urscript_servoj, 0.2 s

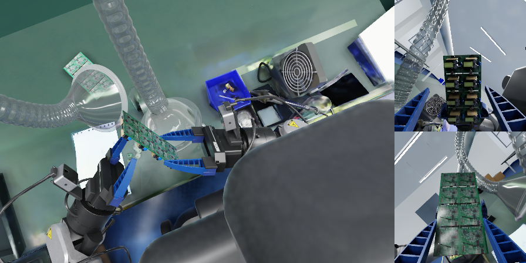R joints 13 -22 35 -108 49 -45 9, 214 88 311, 34 91 26, 73 -8 -68, 76. L joints 18 20 6 -89 -35 -87 -22, 245 155 325, 42 -78 47, -72 3 70, 94. Camera 135 55 950, 14 -6 -99, -39 -92 0
servoj([0.2182, -0.3872, 0.6039, -1.8767, 0.8543, -0.7873, 0.1506]) # right
rq_move(64) # right
servoj([0.3078, 0.3500, 0.0995, -1.5607, -0.6190, -1.5098, -0.3816]) # left
rq_move(22) # left

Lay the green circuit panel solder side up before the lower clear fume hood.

servoj([0.1594, -0.5604, 0.5777, -1.9413, 0.8930, -0.8201, 0.2283]) # right
rq_move(102) # right
servoj([0.3930, 0.4986, 0.1721, -1.5952, -0.6143, -1.4635, -0.3379]) # left
rq_move(21) # left
